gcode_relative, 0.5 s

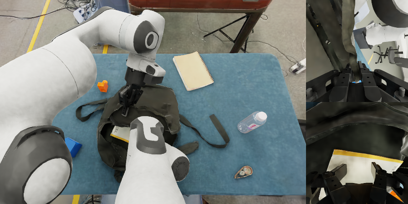R 375 29 33, 38 37 -85, -7 93 37, 50. L 452 84 233, -73 30 -62, -48 42 77, 9. Camera 216 -19 861, 39 1 -92, 1 -100 -1

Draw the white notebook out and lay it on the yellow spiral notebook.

T1 G91 G1 X-3.2 Y-3.1 Z26.4 A0.2 B2.7 C-3.2 S50.1
T2 G91 G1 X-4.0 Y-0.3 Z-1.0 A0.0 B0.0 C0.0 S0.2
